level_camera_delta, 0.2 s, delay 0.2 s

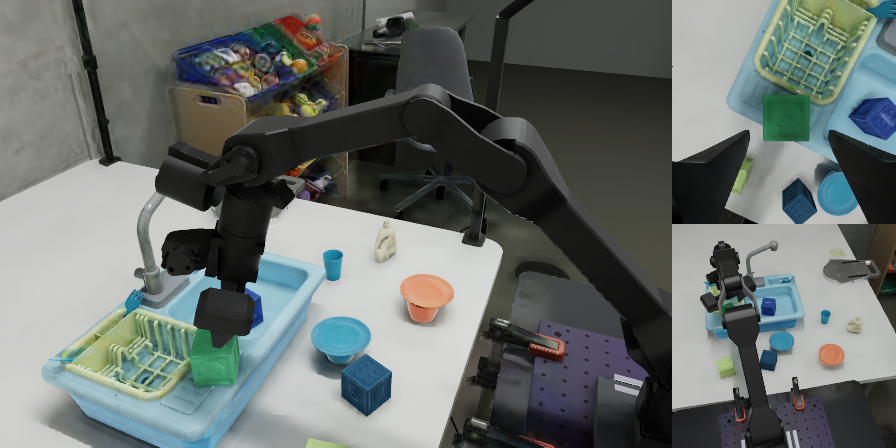R -145 449 532, -27 96 -1, -5 0 100, 74. Camera 637, 0 50 87, 100 0 0

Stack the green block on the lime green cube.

R494513499500500501502
